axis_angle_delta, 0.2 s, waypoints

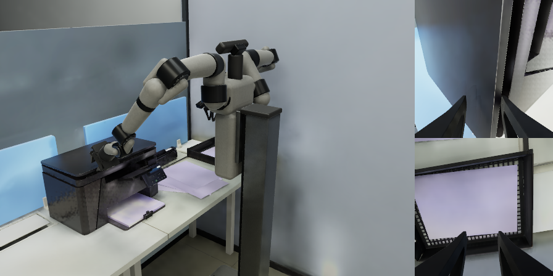R 420 -368 245, 2 9 -100, 98 -17 1, 31. L 355 454 272, 74 1 -67, -67 -4 -74, 35. Base. Camera -737 1185 836, 57 -75 -34, -79 -61 0

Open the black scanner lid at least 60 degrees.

right position: 0.0 0.0 0.0; rotation: 0.28 0.07 0.96 0.1; gripper: 3.2
left position: 1.0 0.1 1.3; rotation: 0.23 -0.95 -0.21 1.8; gripper: 3.6
base: 0.0 0.0 0.0
